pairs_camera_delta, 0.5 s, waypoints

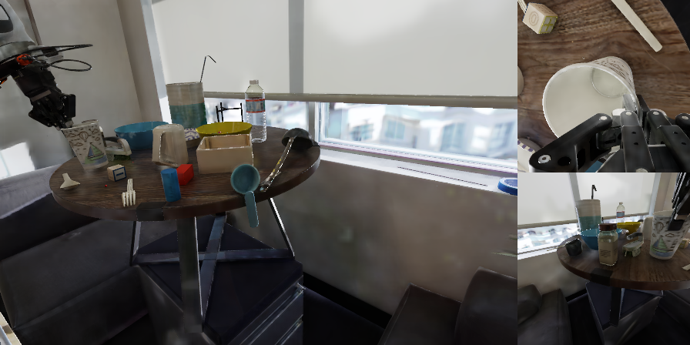R -495 -103 716, 38 87 32, -92 33 20, 7. Camera 241, -5 -93 -37

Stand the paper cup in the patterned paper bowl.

position x=+3 y=-70 z=-28 rotation rx=-0.2 ry=-1.8 rz=+4.5 grip=+1
